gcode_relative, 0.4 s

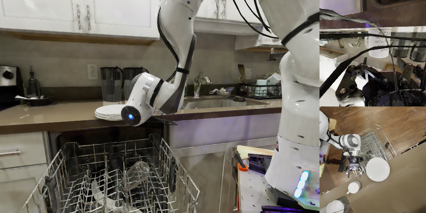R 533 -230 87, 19 -98 0, 98 19 -1, 83. Camera 184 526 224, 39 -90 -21, -92 -40 0

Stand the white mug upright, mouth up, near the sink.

G91 G1 X6.6 Y-34.9 Z-6.8 A0.0 B0.0 C0.0 S83.4
